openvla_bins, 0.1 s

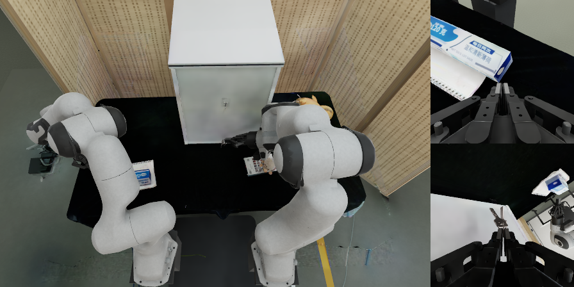R 62 -14 1190, -83 2 55, -50 38 -78, 2. L -576 121 1220, 45 83 32, -77 55 -33, 4. Camera 1182, 1 -52 -86

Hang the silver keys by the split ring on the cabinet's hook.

138 122 122 122 120 138 1 128 128 128 128 128 128 11
